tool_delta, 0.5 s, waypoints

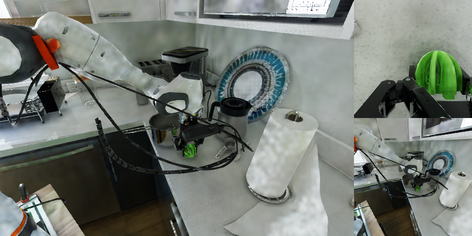R 40 528 568, 0 100 0, -94 0 -35, 56. Camera 549, -1 53 85, 100 2 0

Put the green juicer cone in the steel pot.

R478504405500500500460
